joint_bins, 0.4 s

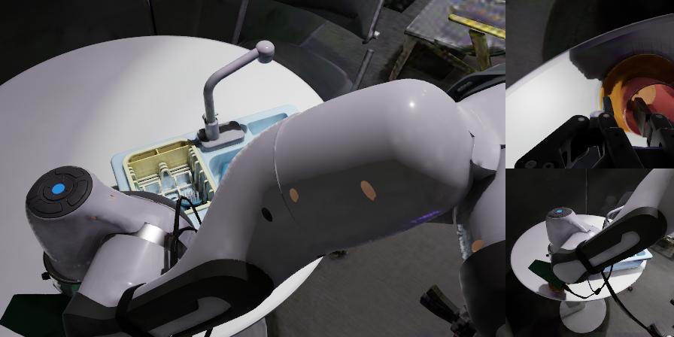R joints 29 44 -1 -90 0 140 98, 648 333 44, 11 3 -99, 94 33 12, 23. Camera 262 414 772, 43 -49 -76, -75 -66 0

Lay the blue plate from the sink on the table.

128 128 128 128 128 129 128 71
